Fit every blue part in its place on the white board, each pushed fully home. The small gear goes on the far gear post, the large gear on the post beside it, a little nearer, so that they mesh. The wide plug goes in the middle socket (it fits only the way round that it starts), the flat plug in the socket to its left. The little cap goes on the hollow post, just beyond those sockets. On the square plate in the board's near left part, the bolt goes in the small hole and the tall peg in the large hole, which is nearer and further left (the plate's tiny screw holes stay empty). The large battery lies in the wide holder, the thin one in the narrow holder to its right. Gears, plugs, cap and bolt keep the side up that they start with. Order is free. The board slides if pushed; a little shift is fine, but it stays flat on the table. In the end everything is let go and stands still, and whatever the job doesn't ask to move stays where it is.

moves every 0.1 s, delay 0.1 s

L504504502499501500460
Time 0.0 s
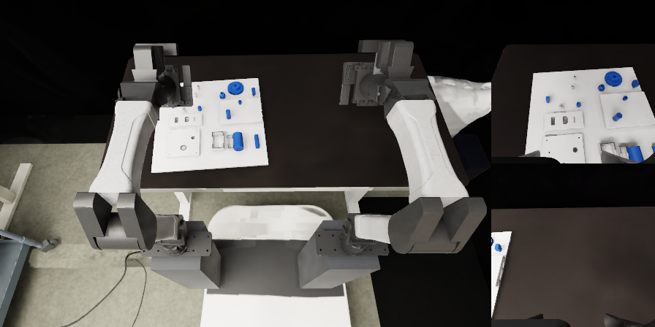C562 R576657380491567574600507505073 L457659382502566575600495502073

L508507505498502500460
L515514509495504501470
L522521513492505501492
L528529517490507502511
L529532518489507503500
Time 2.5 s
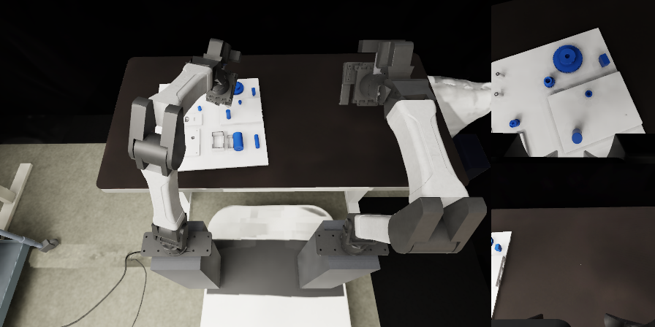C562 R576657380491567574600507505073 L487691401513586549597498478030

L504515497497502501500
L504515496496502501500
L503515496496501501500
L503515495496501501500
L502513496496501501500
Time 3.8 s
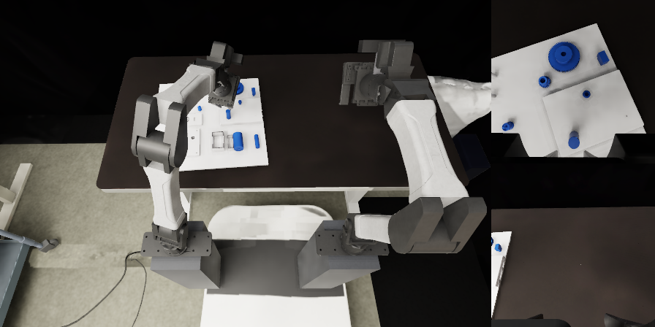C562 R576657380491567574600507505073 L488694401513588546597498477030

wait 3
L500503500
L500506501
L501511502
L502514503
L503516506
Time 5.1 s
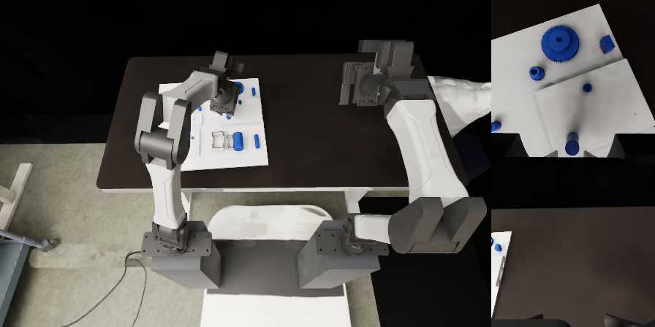C562 R576657380491567574600507505073 L488704400513589543597497476030

L504505510503500498500
L504506509503500499500
L503506508
L503505508
L503503507
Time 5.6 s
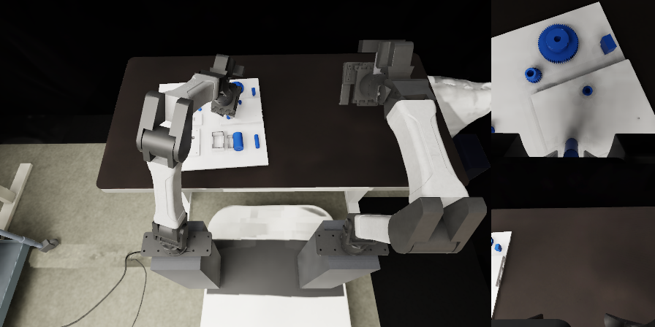C562 R576657380491567574600507505073 L489706401514589544597497476030

L503501507
L502500506
L502499506
L502499505
L502499505
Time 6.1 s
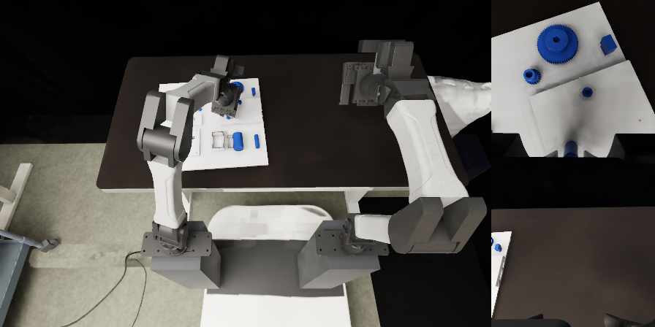C562 R576657380491567574600507505073 L489707401514589544597497476030

L501500504
L500500503
hold
hold
hold
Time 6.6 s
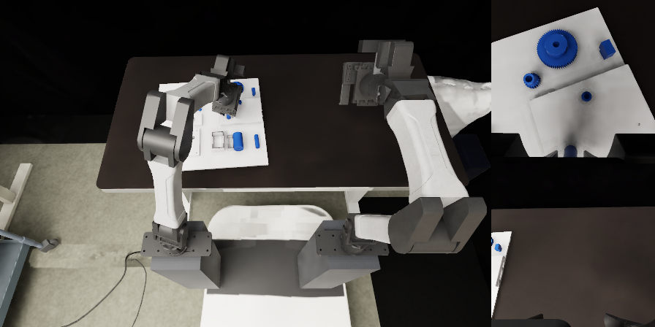C562 R576657380491567574600507505073 L490706402515588546597497476030

hold
L499500500500500500470
L499500500500500500470
L499500500500500500483
L500500500500500500488
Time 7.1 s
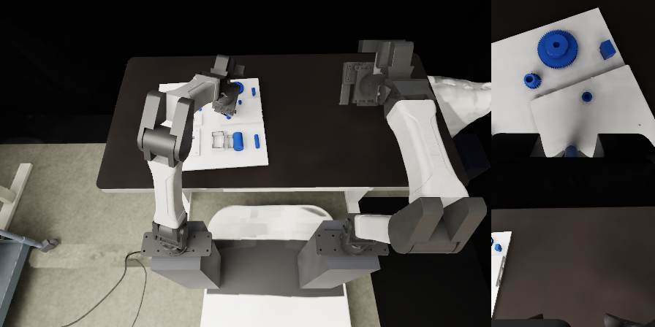C562 R576657380491567574600507505073 L489707402514588546597497476013

L500500500500500500488
L500500500500500500488
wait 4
L500496500
L500492500
L500487500
L500481500
L499472499
L498464498
L494459495500498499490
L489456491500497499490
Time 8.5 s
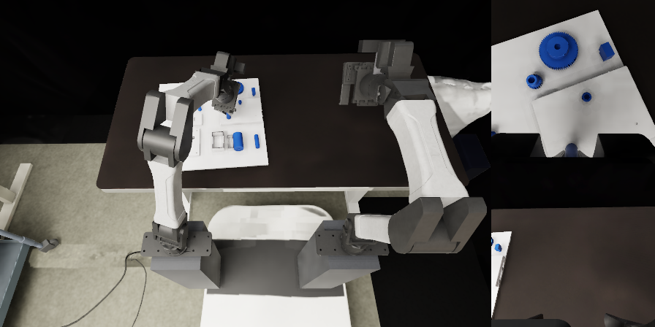C562 R576657380491567574600507505073 L489703402514588545597497476013

L480456484500495499490
L473456480501493499490
L466463477502491499490
L462474472501489499490
L468484472499491500490
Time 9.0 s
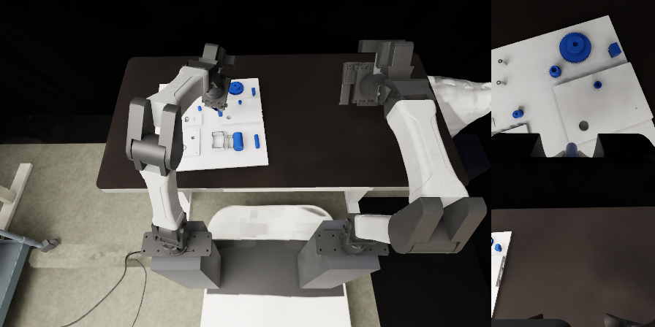C562 R576657380491567574600507505073 L480693396511589545598497483013

L468489473498491500490
L468489474499490500490
L468487474500490500490
L465486473501490500490
L464485474501490500490
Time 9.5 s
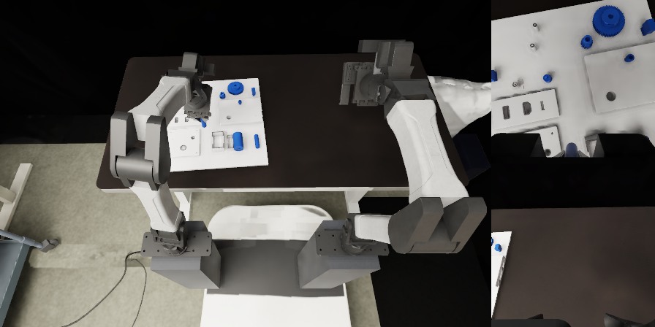C562 R576657380491567574600507505073 L468693386505591542600497495013

L470487478501491501490
L472490479501492501490
L473493478501492501490
L480494482501494501490
L482498487502495501490
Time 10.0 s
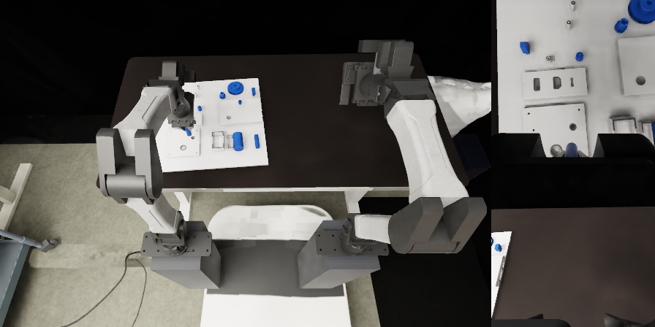C562 R576657380491567574600507505073 L457694378500592540600497506013

L485502491503496501490
L487503492503497501490
L490503496503498501490
L493499503505499501490
L495498506506500501490
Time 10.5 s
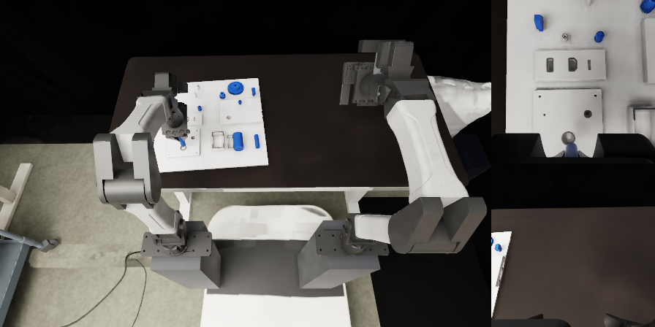C562 R576657380491567574600507505073 L453699374499593537599497510013

L495499505506500501490
L495498504505500501490
L496498504505500501490
L497498505505500501490
L497499505505499501490
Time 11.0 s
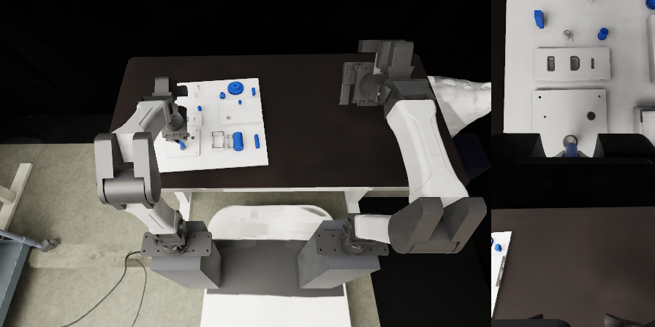C562 R576657380491567574600507505073 L452703374498592539599497510013

L497497505504499500490
L497495505504500500490
L497493505504500500490
L498493504503500501490
L498493503
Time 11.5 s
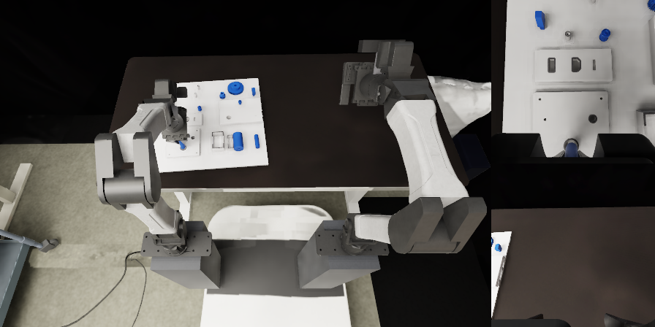C562 R576657380491567574600507505073 L452704375498592540599497510013

L498493503
L498494502
L499494502
L499494502
L499495502
L499496502
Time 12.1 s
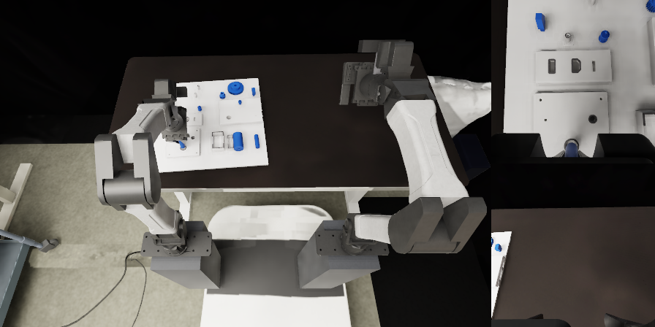C562 R576657380491567574600507505073 L452703375498591541599498510013

L499497502
L500498501
L500498501
L500499501
L500499501
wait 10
L501501500
L502504498499500499490
L502504498
L501507498498500499490
L502509497497500499490
L502510497496500499490
L502512496496500499490
L501513496495500499490
L501514496495500499490
L501514496495500499490
L502513496495500499490
L502512496496500499490
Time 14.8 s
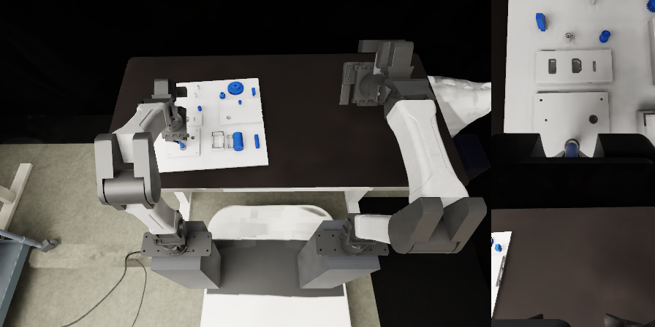C562 R576657380491567574600507505073 L452703375498591540599498510013

L502511496496500499490
L501511496496500499490
L501511496496500499490
L501511496496500499490
L502509497497500500490
L502506497
L501504497
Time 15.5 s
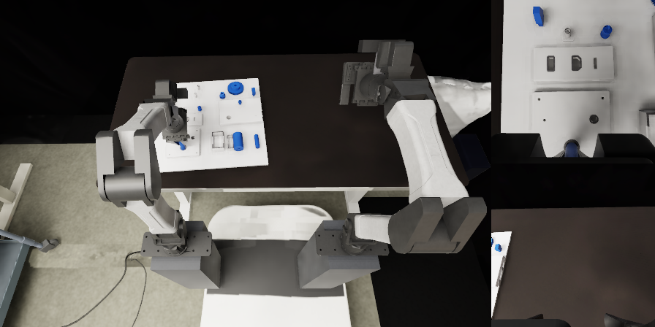C562 R576657380491567574600507505073 L452705374498592538599498510013

L500504497
L500504497
L500504497
L500504496
L500503496
L500501496
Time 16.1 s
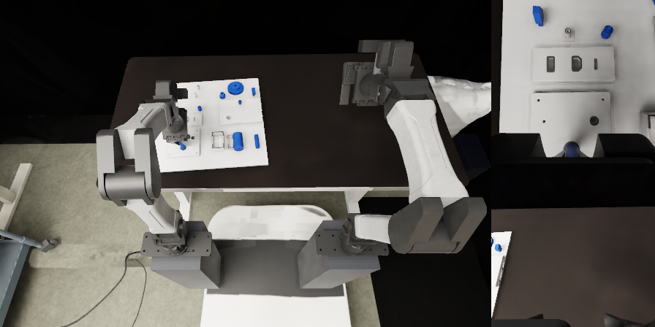C562 R576657380491567574600507505073 L452706375498592539599497511013

L500501496
L500501496
L500501496
L500500496
L500500496
L500500497
L500500497
L500500497
L500500497
L500500497
L500500497
L499502498500500500490
L498505500503500500490
L498505500505500500490
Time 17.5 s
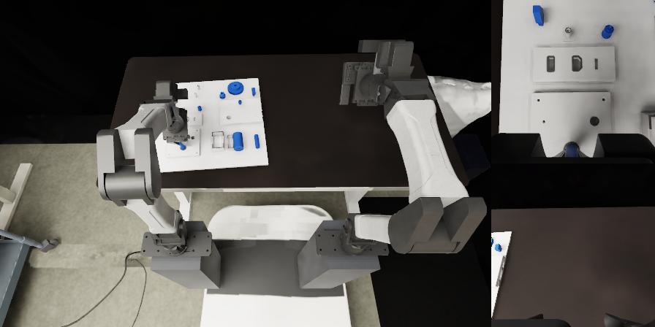C562 R576657380491567574600507505073 L452707375498592540599498511013

L498505499506500500490
L499503499507500500490
L499503499507500500490
L499504499505500500490
L499505500
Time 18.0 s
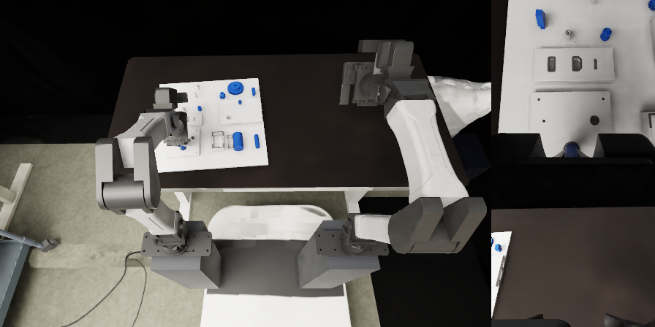C562 R576657380491567574600507505073 L452707374498588547599497510013

L498505500
L498505500
L498505500
L499505500
L499505500
L499505500
L499505500
L498505500
L499500501
L500495502502500500490
L500495502502500500518
L500495501502500500518
L500496501502500500518
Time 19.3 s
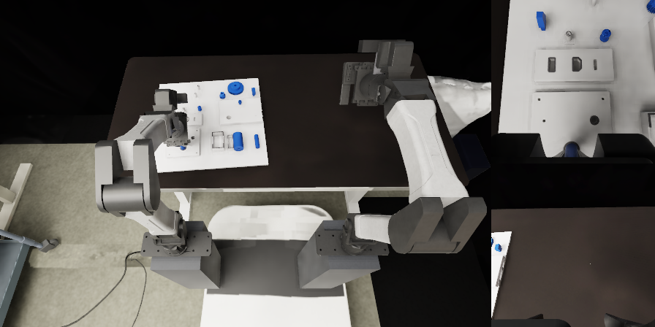C562 R576657380491567574600507505073 L452707373497589545599497511031

L500494507504500500500
L500490513507500500500
L500489516508500500500
L500489516508500500500
L500491515507500500500
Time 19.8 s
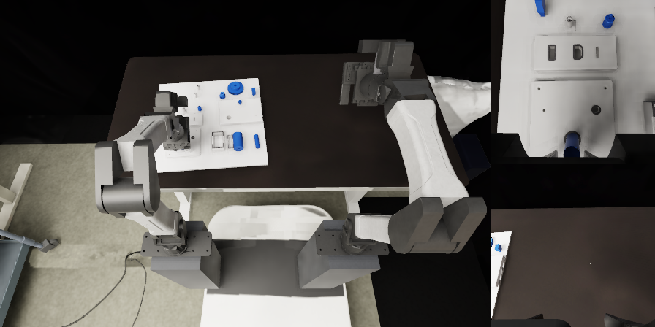C562 R576657380491567574600507505073 L452707372497589545599498511031

L500488511505500500500
L500484507503500500500
L499477504
L498470502
L501472501
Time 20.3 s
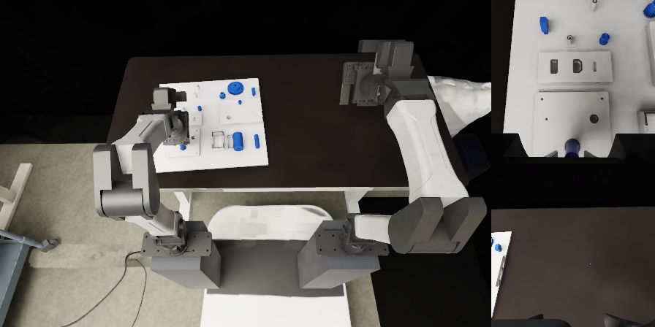C562 R576657380491567574600507505073 L452702375497587550599497511031

L504477499497501499500
L511484503496503499500
L518488506495504499500
L527492514495506499500
L531496520495507499500
